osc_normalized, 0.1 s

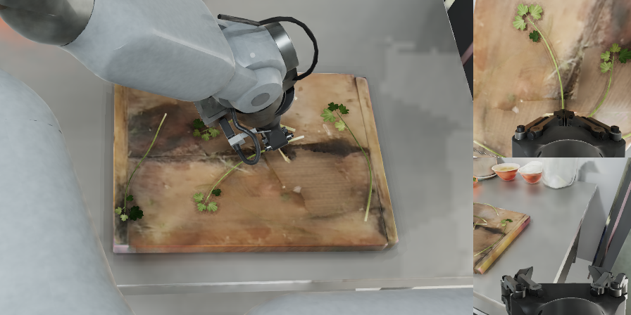R 297 -455 178, 74 30 -60, 38 -92 1, 89. L 467 -29 38, 13 -31 -94, 92 39 0, 3. Camera 0 198 874, 46 -18 -87, -8 -98 16

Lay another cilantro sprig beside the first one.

[0.000, 0.000, 0.000, 0.000, 0.000, 0.000, -1.00, 0.011, 0.007, 0.063, 0.007, -0.003, -0.019, 0.99]
